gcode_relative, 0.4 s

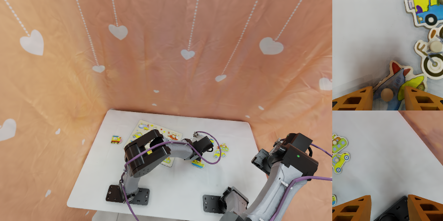R 128 -337 210, 27 -23 -93, -65 -76 0, 33. L 255 -87 18, 48 -18 -86, -35 -94 0, 28. Camera -109 62 811, 63 3 -78, 9 -100 3

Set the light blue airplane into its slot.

T1 G91 G1 X0.0 Y0.0 Z0.0 A0.0 B0.0 C0.0 S33.8
T2 G91 G1 X0.4 Y-0.5 Z0.2 A0.1 B-0.2 C0.2 S23.2
